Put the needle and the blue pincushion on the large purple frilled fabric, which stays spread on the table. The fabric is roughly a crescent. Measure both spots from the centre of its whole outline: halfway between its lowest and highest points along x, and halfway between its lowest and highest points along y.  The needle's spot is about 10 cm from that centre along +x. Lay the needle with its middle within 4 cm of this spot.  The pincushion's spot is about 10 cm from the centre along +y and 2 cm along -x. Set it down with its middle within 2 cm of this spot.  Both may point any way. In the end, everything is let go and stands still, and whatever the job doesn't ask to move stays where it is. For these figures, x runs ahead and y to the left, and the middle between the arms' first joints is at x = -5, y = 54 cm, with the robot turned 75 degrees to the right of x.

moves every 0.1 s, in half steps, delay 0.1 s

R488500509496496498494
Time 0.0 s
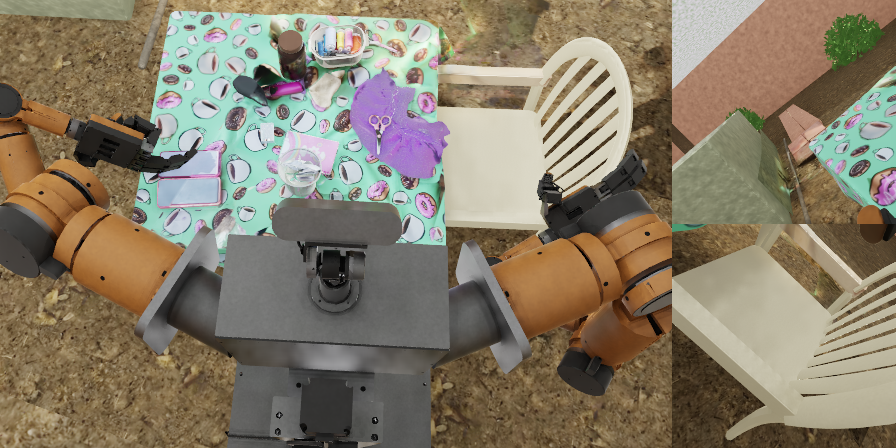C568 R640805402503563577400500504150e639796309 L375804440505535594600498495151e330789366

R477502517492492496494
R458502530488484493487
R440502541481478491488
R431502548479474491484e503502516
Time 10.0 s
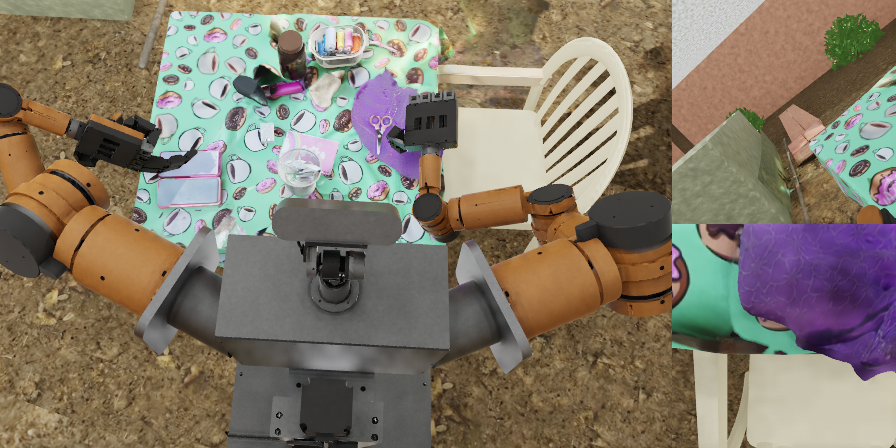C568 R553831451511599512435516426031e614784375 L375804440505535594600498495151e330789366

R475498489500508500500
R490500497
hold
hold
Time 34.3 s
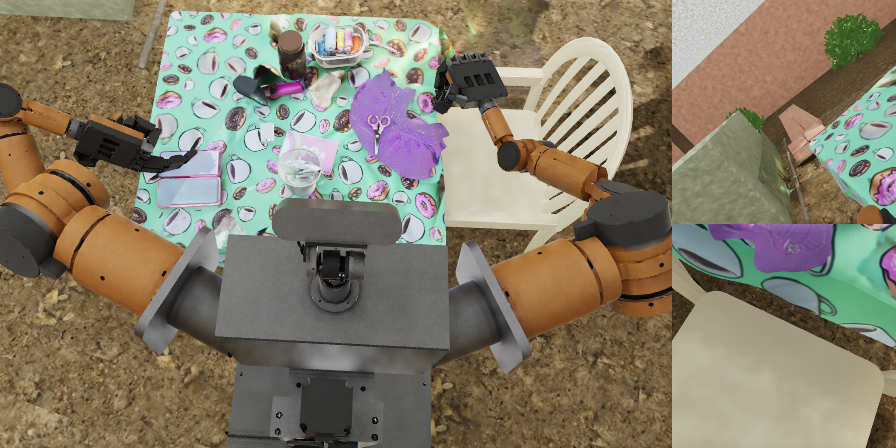C568 R567832481462592502472491405007e647778376 L375804440505535594600498495151e330789366

R478488499531476478500
R486492501521484485500
R492496500513490489500
R496498498508494496500
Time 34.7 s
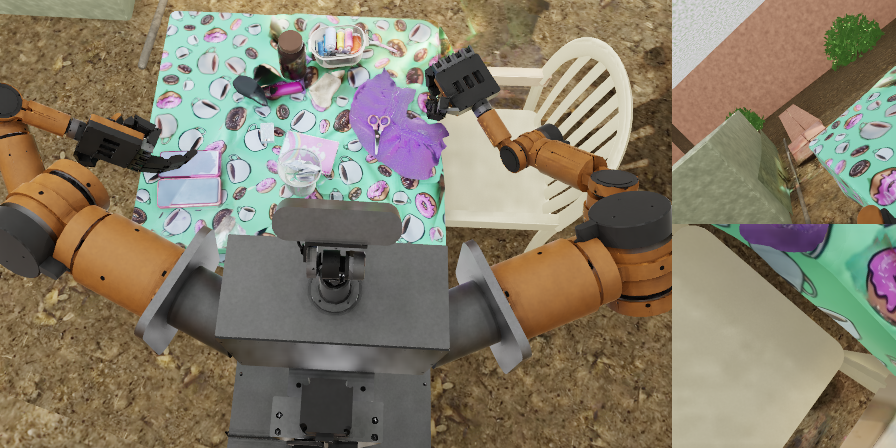C568 R563830481475595517488515402007e645775380 L375804440505535594600498495151e330789366

hold
hold
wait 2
R480502499498498498500
R460502498498498494500
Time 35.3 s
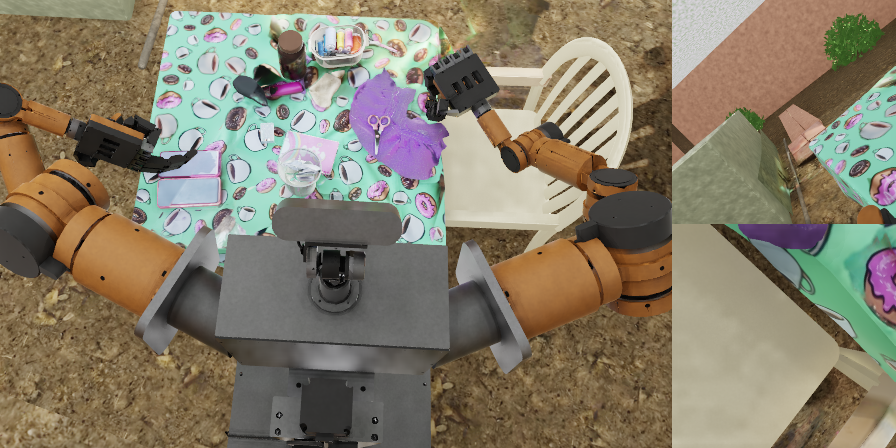C568 R562830481476595519490517402007e644774381 L375804440505535594600498495151e330789366

R428500496499496490500
R399500492497492488500
R387498490495492488500
R385498492497492488500
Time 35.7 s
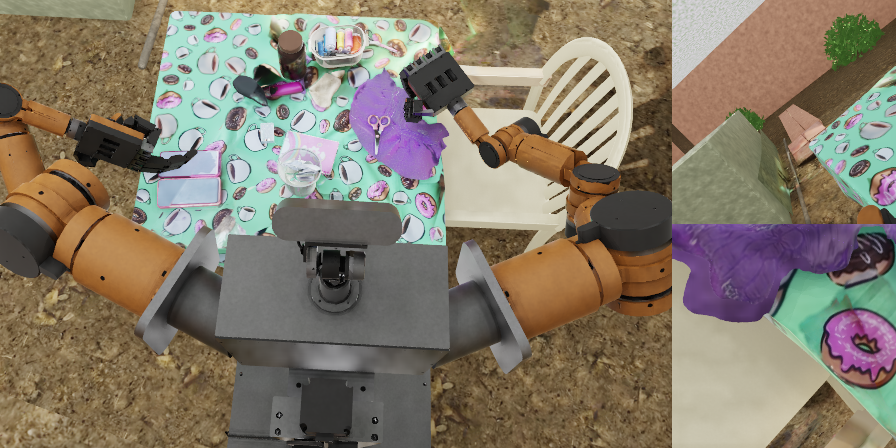C568 R545831480484597516495515401007e634774384 L375804440505535594600498495151e330789366

R403500493497492490500
R422502494498494492500
R440508495
R454514495
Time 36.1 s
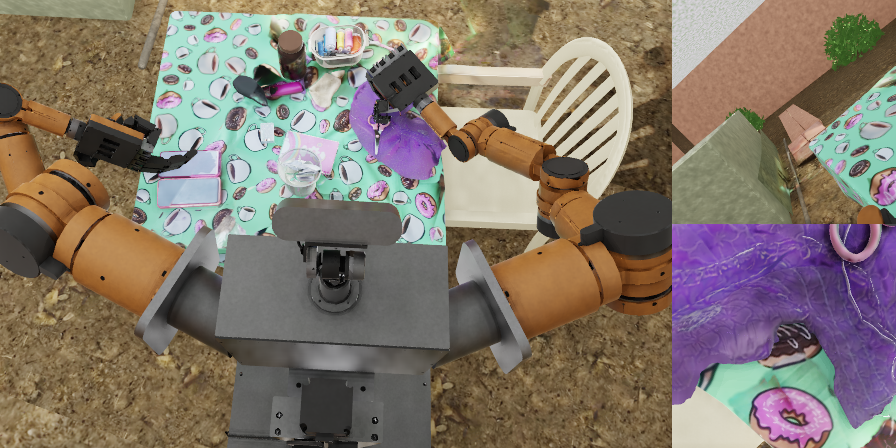C568 R526832479490599513501514401007e618773386 L375804440505535594600498495151e330789366

R466516496
R472514498
R484506499502498498508
R496500500502498498508
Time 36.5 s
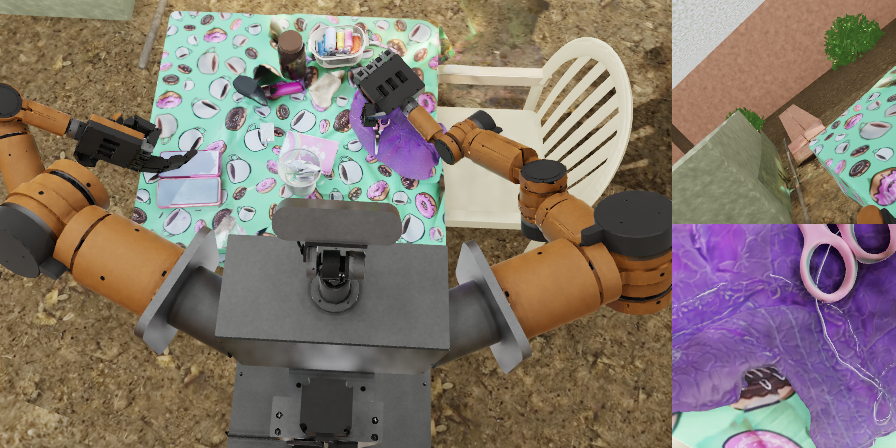C568 R519835478490599514501514401010e608773385 L375804440505535594600498495151e330789366

R500498500500500500508
R500498500500500500506
hold
hold
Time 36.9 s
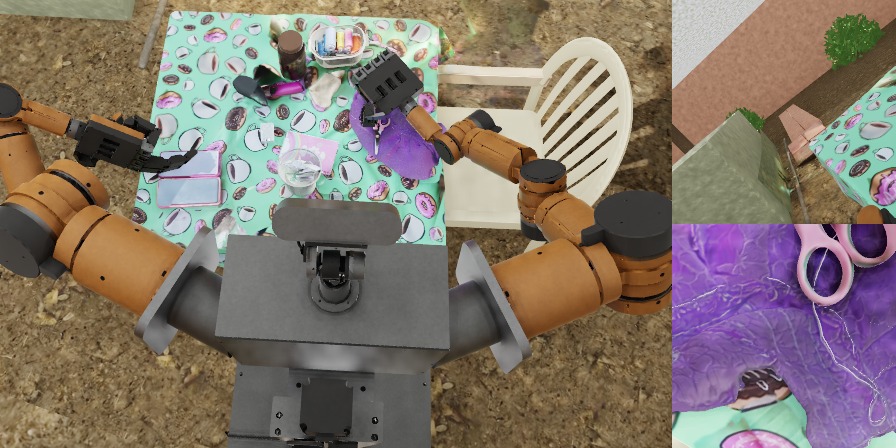C568 R518835478491599514502514401021e609773385 L375804440505535594600498495151e330789366

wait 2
R501484490498500498500
R503468478496498496500
R503454454494492498504
R504446432496488496500
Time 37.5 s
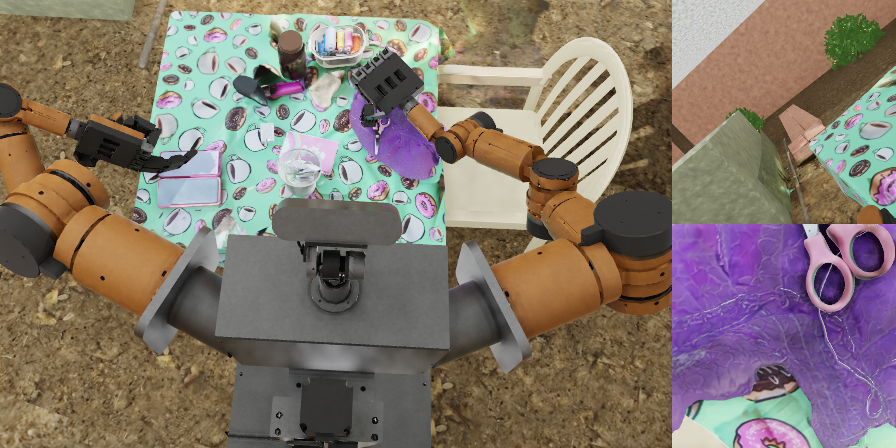C568 R519830474494599512504513401022e616774385 L375804440505535594600498495151e330789366

R503462408504484500500
R498478388510482503500
R500488384514482501500
R497490382514480501500
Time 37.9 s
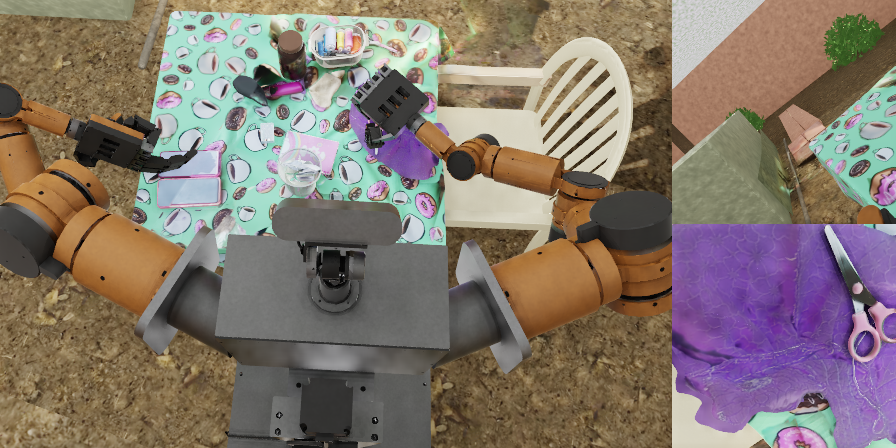C568 R518822452493598517517518403025e632779380 L375804440505535594600498495151e330789366

R499492382514480501507
R499490382514480501507
R493492382514480499500
R490492384512480499500
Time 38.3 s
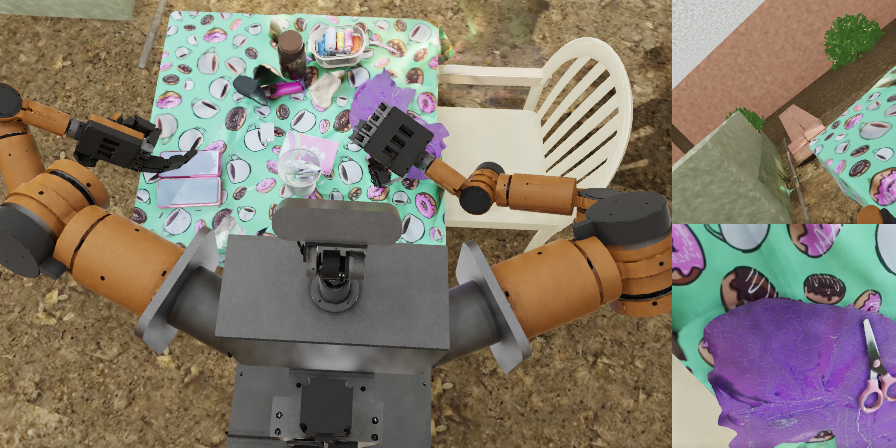C568 R518819426489595528532530410032e642782373 L375804440505535594600498495151e330789366

R470494388504480500500
R454496392498482498500
R444496393494482498506e472530466
R440496391492482498506e464532462
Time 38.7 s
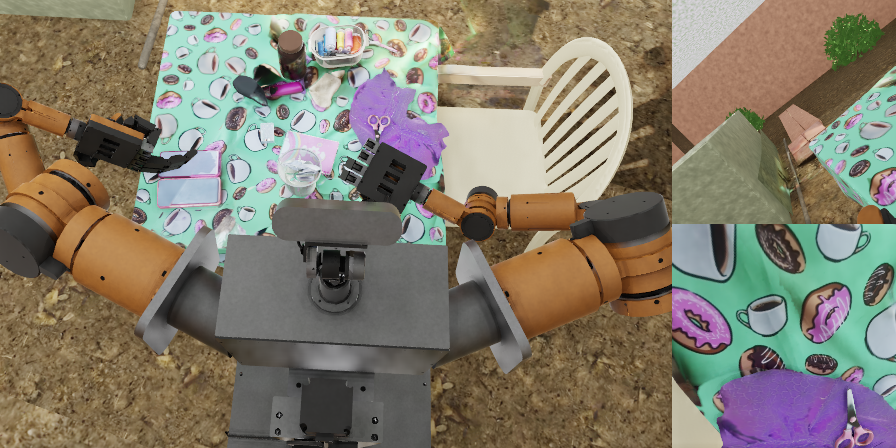C568 R510818401486595528545532417034e641786368 L375804440505535594600498495151e330789366

R433496406492486494511
R423498418491486490509
R411500447487488487535
R400504474483492479532
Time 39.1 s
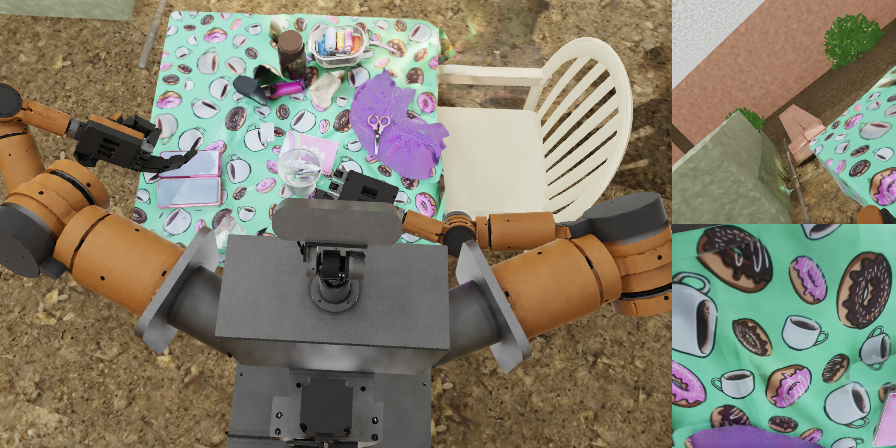C568 R494818383490597522557523421060e628792360 L375804440505535594600498495151e330789366

R411502483485494483530
R419504481485494485521e405462557
R447500489491496488514
R468498496498496492507
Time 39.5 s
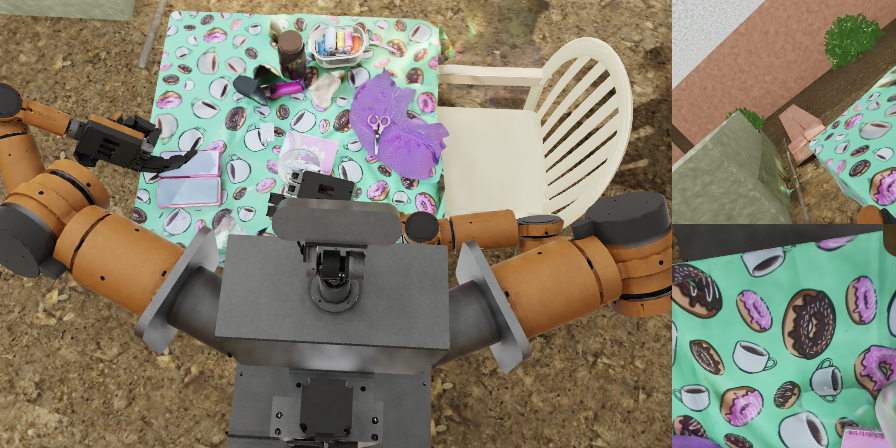C568 R477820380503599511562507422105e608790363 L375804440505535594600498495151e330789366

R484498499
R496498498
hold
hold
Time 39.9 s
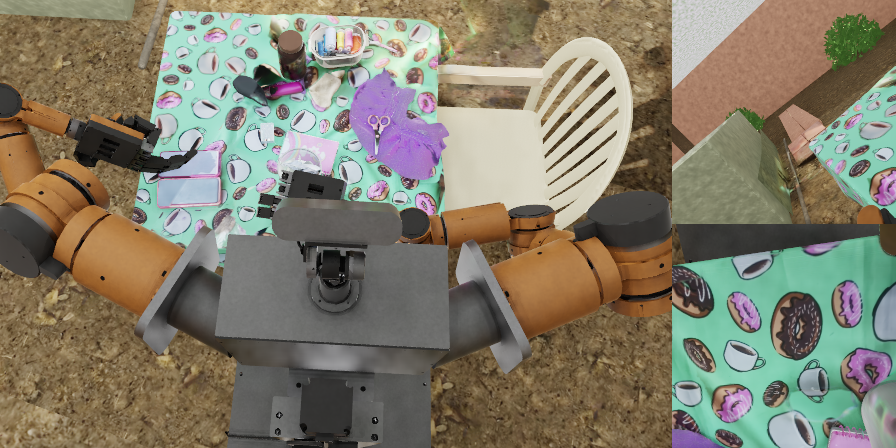C568 R474820380505599511563505422110e603787366 L375804440505535594600498495151e330789366

R496510506504498496500
R491520513505498490500
R485532519507498486500
R483540521509496483500
R487540515507496488500e471476518
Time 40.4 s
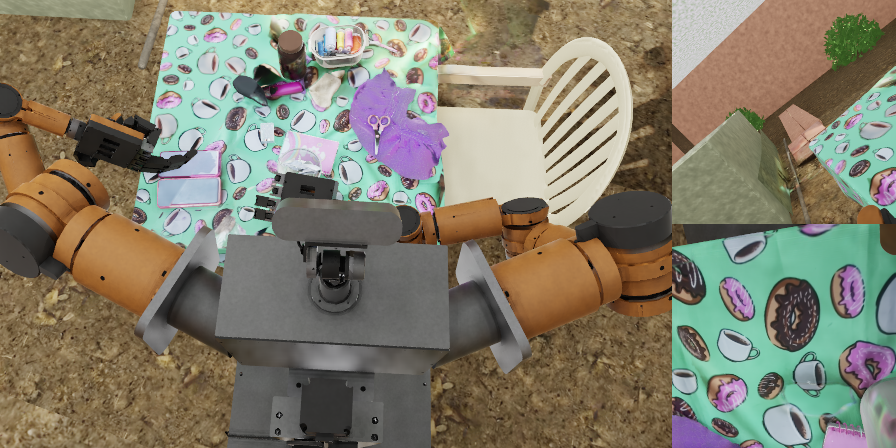C568 R472825383514598515564503424110e599784369 L375804440505535594600498495151e330789366

R490538509506498492500e480486509
R498532508504500496500
R500524500
R504514500504498504489
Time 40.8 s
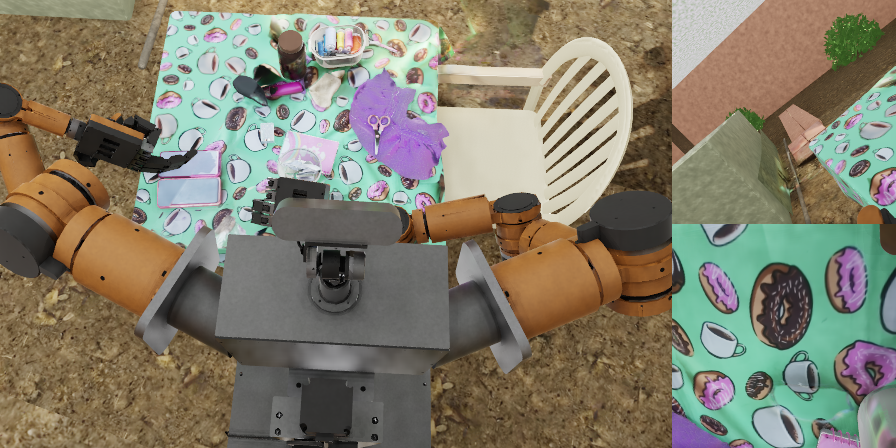C568 R470833384518597518565502424110e595782369 L375804440505535594600498495151e330789366

R506504500508496506489e516506501
R506504502508498506485e515500509
R506502504510498505485
R508504502506498506486
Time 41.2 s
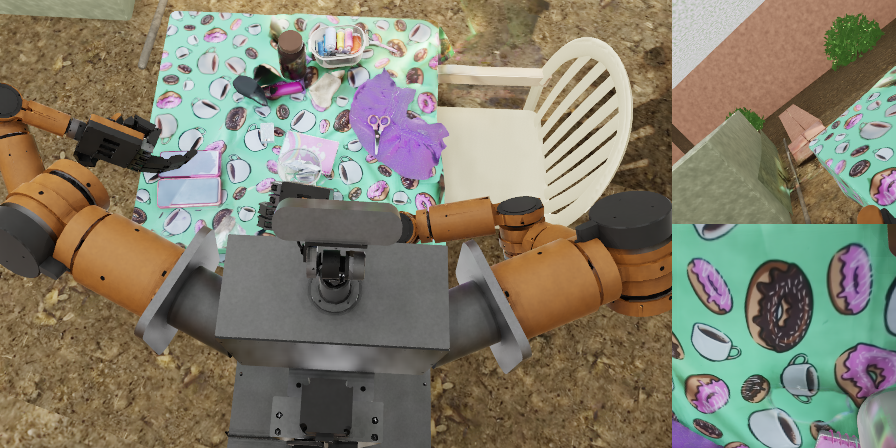C568 R471834384513596524567509426083e598784368 L375804440505535594600498495151e330789366

R506506500504498504487
R506508502504500502485
R506508500502500502485e503490518
R506508500502498502486e503488520
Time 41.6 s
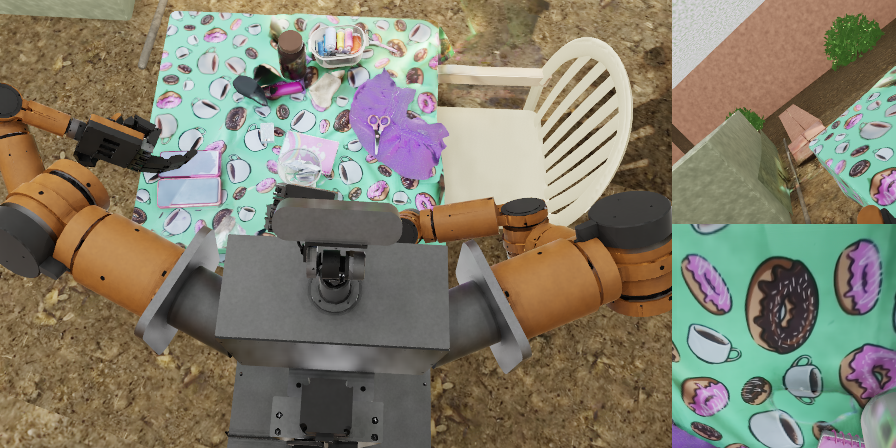C568 R472835384510596527567513427055e600785368 L375804440505535594600498495151e330789366

R506506502504498500486
R504504502
hold
hold
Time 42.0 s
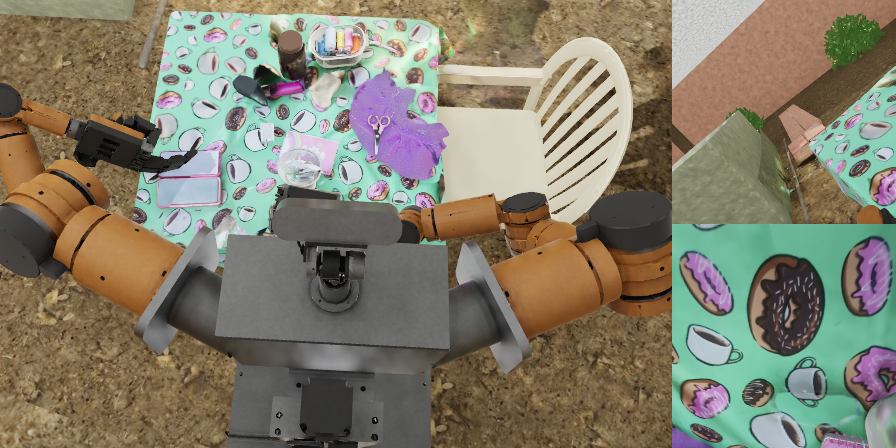C568 R473836384510595528567514428041e601784370 L375804440505535594600498495151e330789366

hold
R500502500498500500494
R500504500498500498494
hold
hold
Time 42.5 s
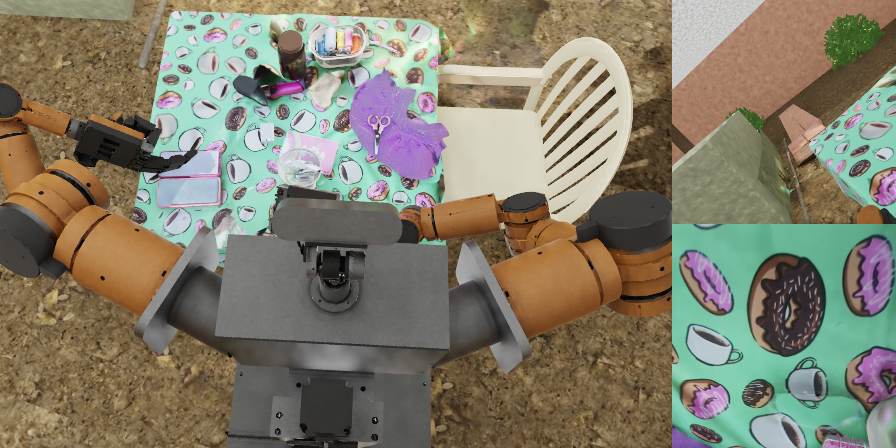C568 R473837384511596528568513427034e601784370 L375804440505535594600498495151e330789366

R504486498
R508472494
R523460485502500506500e531500512
R537452480506498508500e547502517
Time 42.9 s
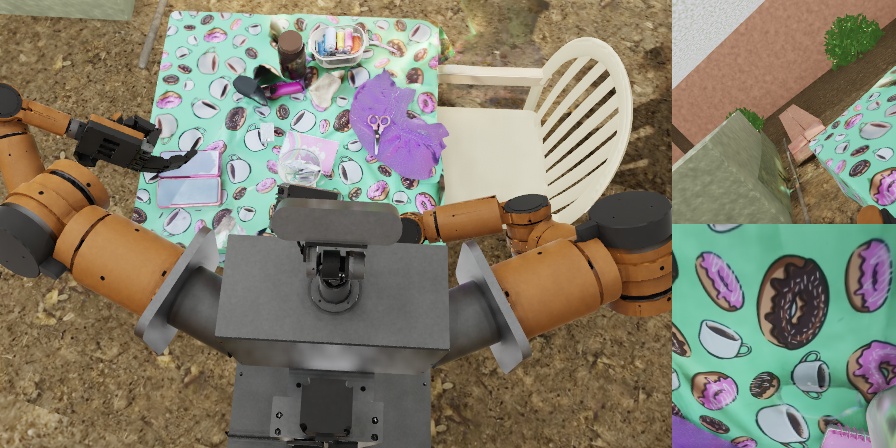C568 R475832383510595529567515428035e603785370 L375804440505535594600498495151e330789366

R541464482506496506500
R539470482504498508500
R527480488506498506500
R518488491
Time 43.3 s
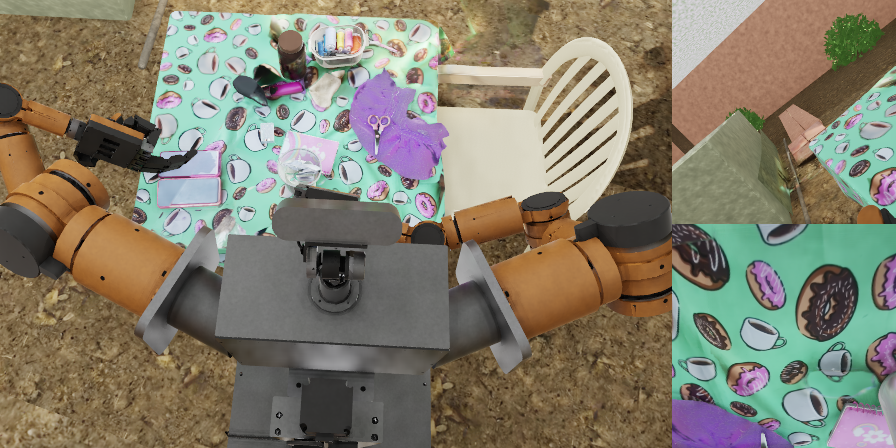C568 R483824379504594534568522430035e612786372 L375804440505535594600498495151e330789366

R510494497
hold
hold
hold
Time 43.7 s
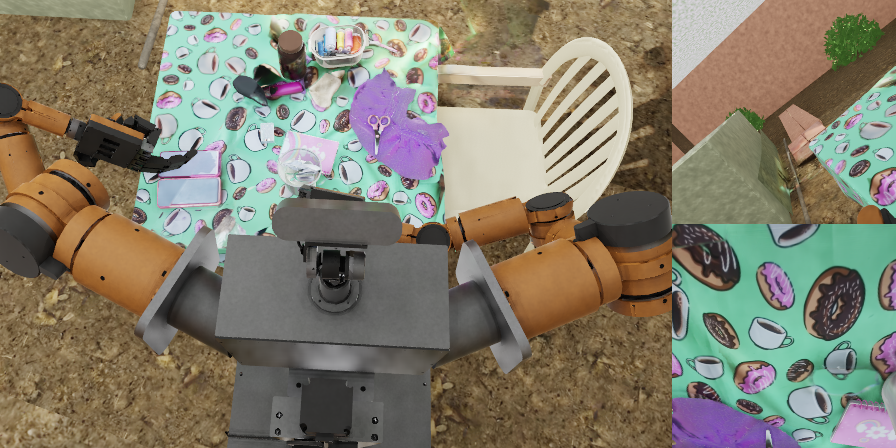C568 R485823378503594534568523431035e616786372 L375804440505535594600498495151e330789366

R514496507500502502500
R529494514500506504500
R554490529498510506500
R574486538496512508500
R585488551498516508500
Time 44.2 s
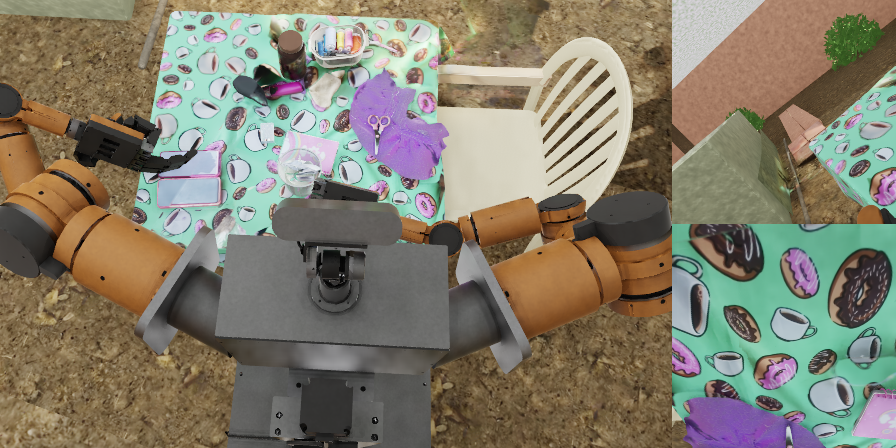C568 R494821383501594533563525427035e624786371 L375804440505535594600498495151e330789366

R589490559498516506500
R580498574496516500500
R571504586496518494500
R565506591496516492500
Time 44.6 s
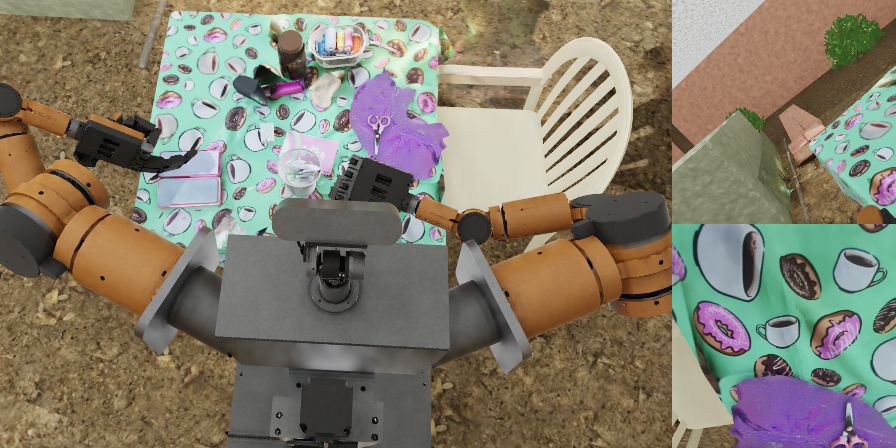C568 R512820398503595531553524419035e640784372 L375804440505535594600498495151e330789366

R563508593494516492500
R563506595495516490500
R563506593495516490500
R559512589496516492500
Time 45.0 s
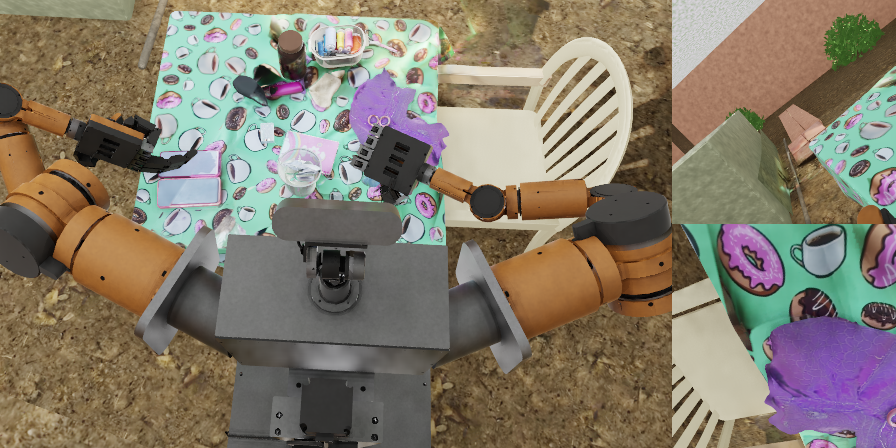C568 R526821418513596525544517412035e647779375 L375804440505535594600498495151e330789366

R555518585498514494500
R542528568498508496500
R533536552
R522536535
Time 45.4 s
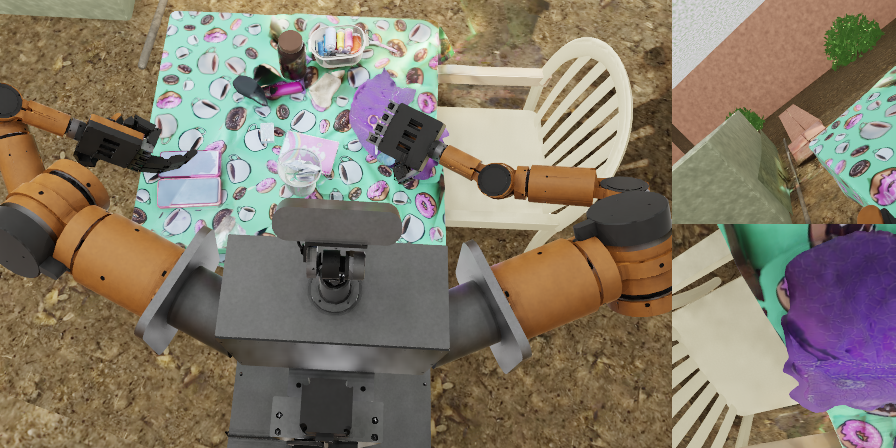C568 R536827434518596521537513408035e651775377 L375804440505535594600498495151e330789366

R513534523
R507528512
R502524504
R500514500
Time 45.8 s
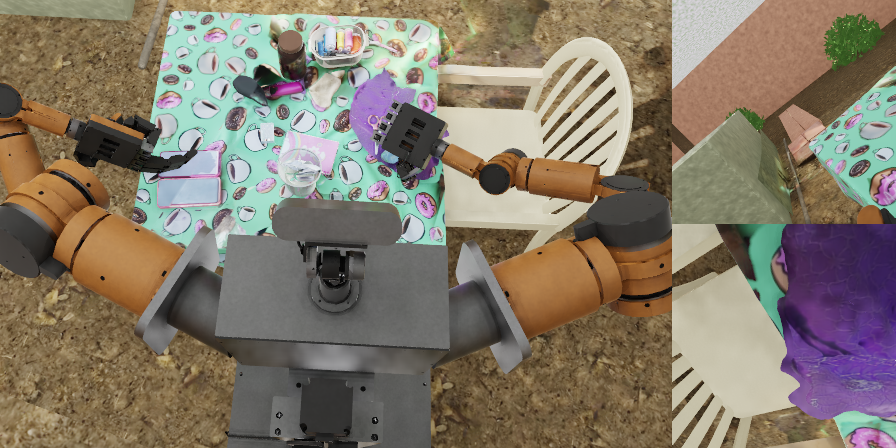C568 R539834438519596521537513408035e650775377 L375804440505535594600498495151e330789366

hold
hold
hold
R500496500500500500511
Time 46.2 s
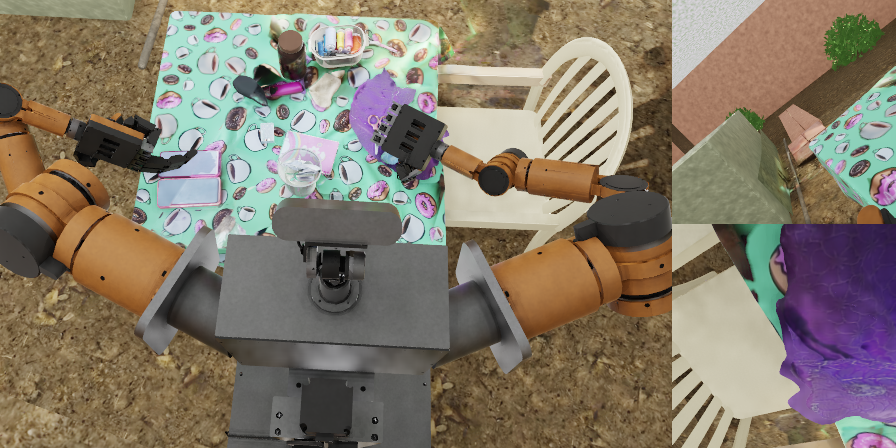C568 R539835438519596522537513408035e650775377 L375804440505535594600498495151e330789366

R500494498502500500511
R502488496500500500514
R502484496498500500511
R500478498492502506507
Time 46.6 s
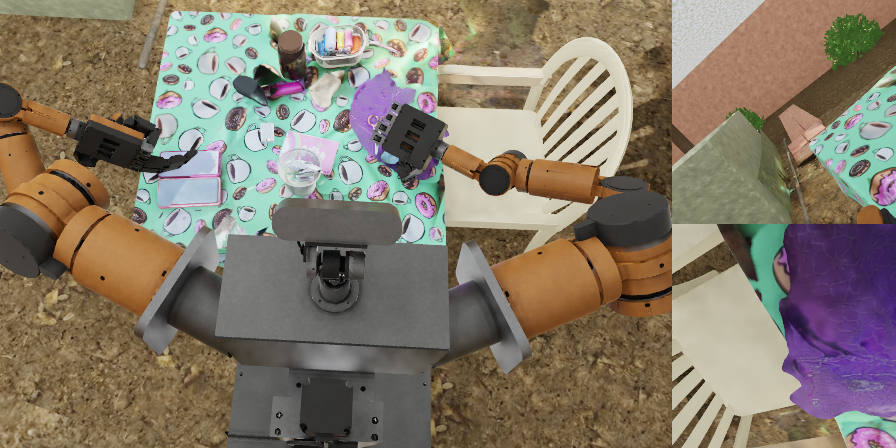C568 R539833438519596522537514408056e651775377 L375804440505535594600498495151e330789366

R500472498487502511500
R518458491485504513509
R531446480483506517508
R560452461487506515506
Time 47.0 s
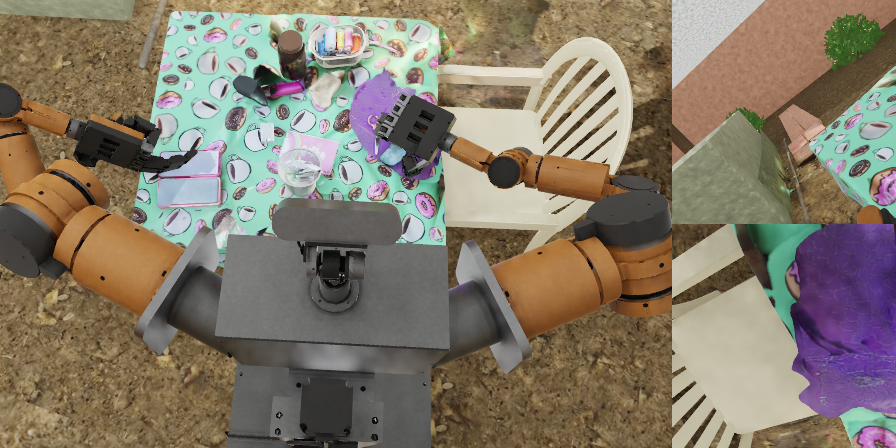C568 R541825435511599511534507406069e657773375 L375804440505535594600498495151e330789366

R587460445492508508500
R597466437494510504505
R598468434494510504500
R595470437494508504505
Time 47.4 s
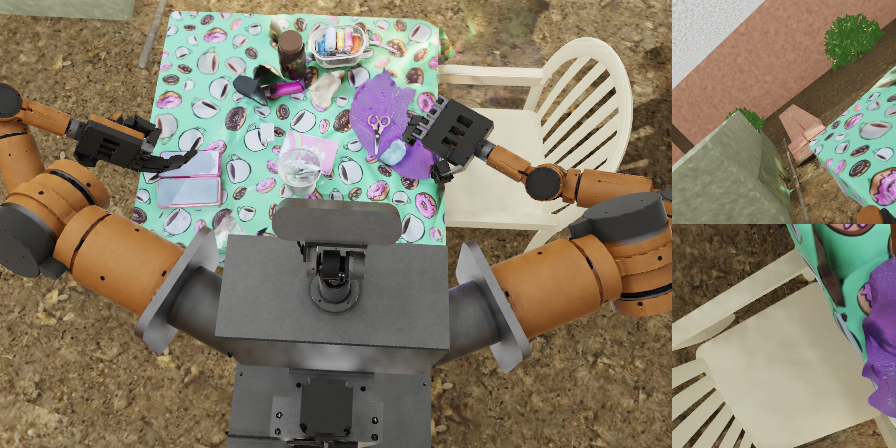C568 R559815423504600505527503404078e675765364 L375804440505535594600498495151e330789366

R591470441494508504500
R575476452496508502500
R560482463498506500500e541446452
R541488474e528462462
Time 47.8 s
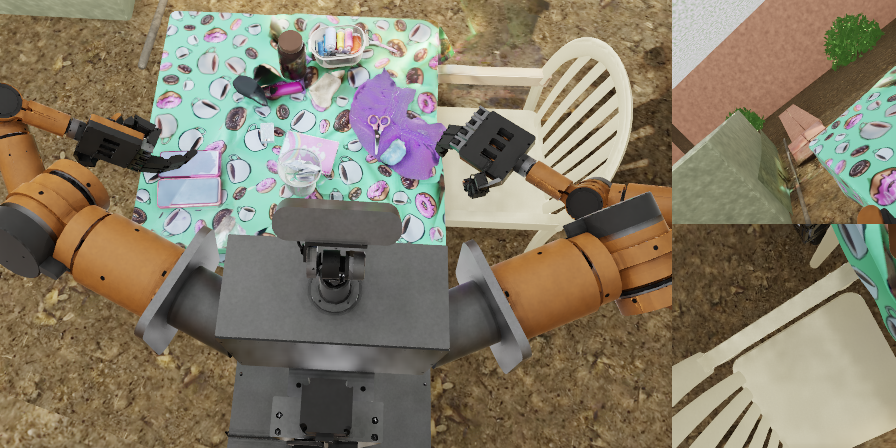C568 R576809411500600501521501402083e689752352 L375804440505535594600498495151e330789366

R529494482498502500500
R514496491
hold
hold
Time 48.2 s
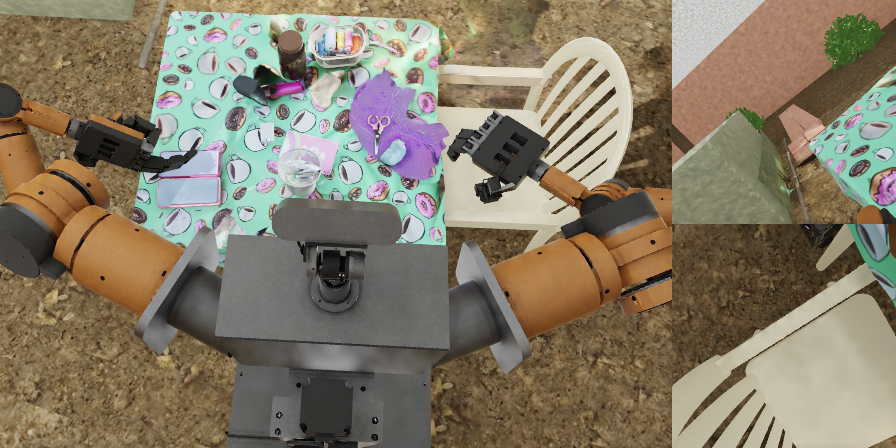C568 R581807408500600500520500402083e693746347 L375804440505535594600498495151e330789366

hold
hold
hold
hold
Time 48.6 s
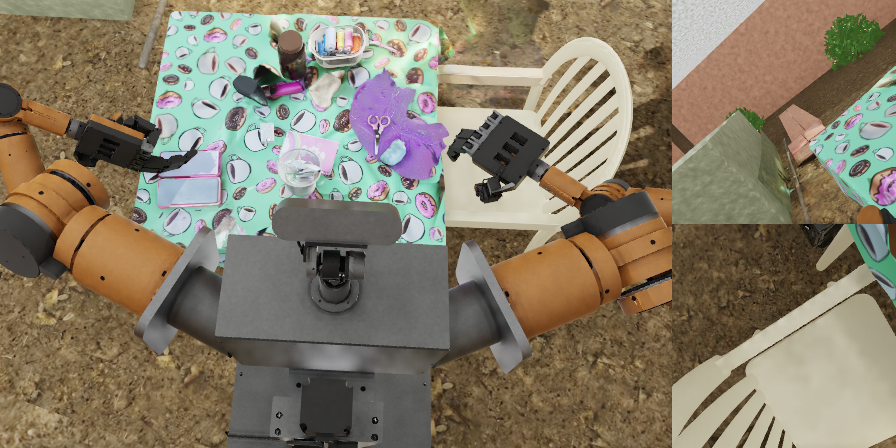C568 R581807408500600500520500402083e693746347 L375804440505535594600498495151e330789366

hold
hold
hold
hold
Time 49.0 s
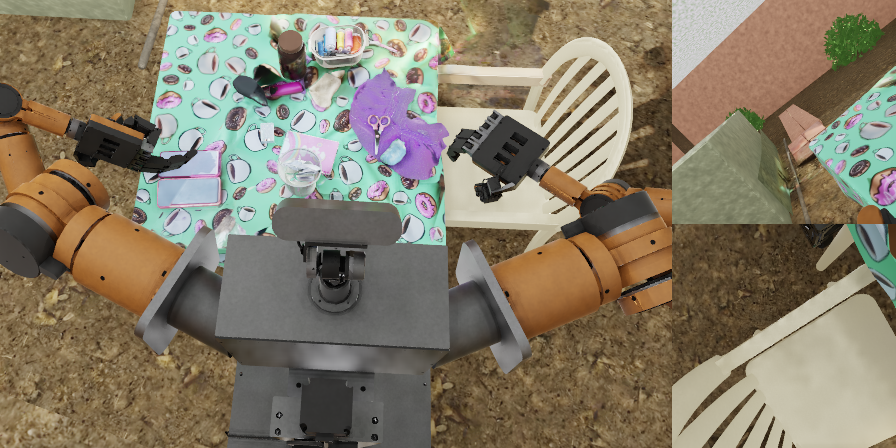C568 R581807408500600500520500402083e693746347 L375804440505535594600498495151e330789366

hold
hold
hold
hold
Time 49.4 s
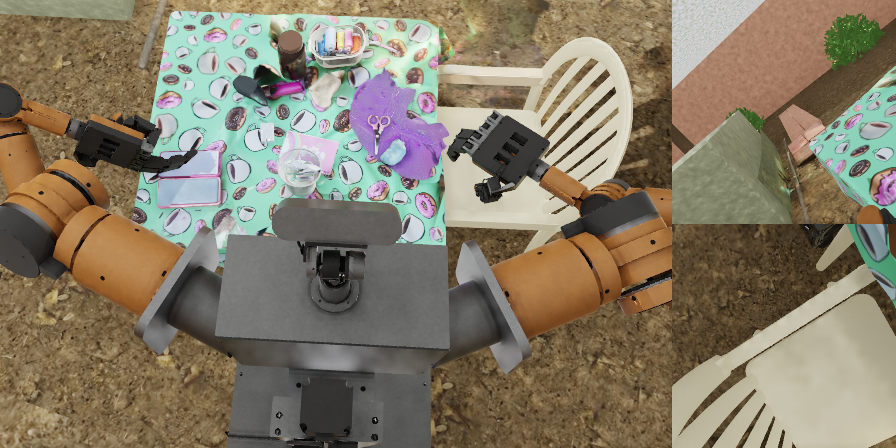C568 R581807408500600500520500402083e693746347 L375804440505535594600498495151e330789366

done
